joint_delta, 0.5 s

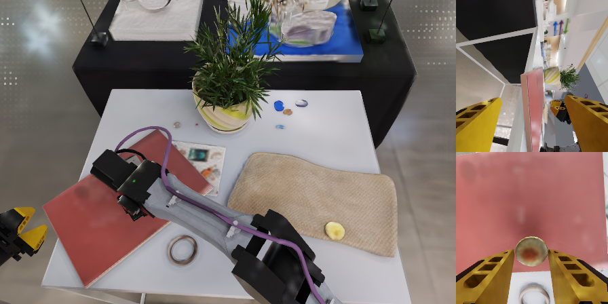R joints 61 143 130 -54 7 20, 301 230 69, 29 27 -92, 64 -77 -3, 45. L joints 73 140 80 -69 73 46, 247 519 26, 86 -46 -22, 14 -20 97, 93. Camera 47 -6 728, 51 6 -86, 6 -100 -4

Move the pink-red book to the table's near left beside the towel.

R504529471543518510494 L483248396624371401501
